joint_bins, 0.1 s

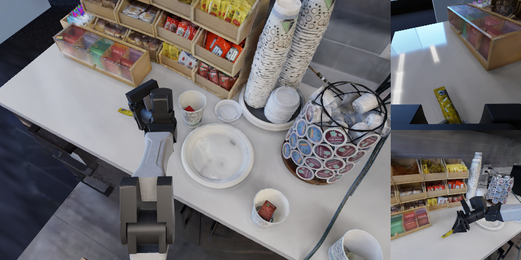R joints 31 146 115 1 -40 -15, 494 420 42, 23 90 -38, 96 -28 -8, 20. Camera 150 -8 769, 46 28 -85, 51 -86 0

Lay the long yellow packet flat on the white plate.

125 116 115 137 131 129 48
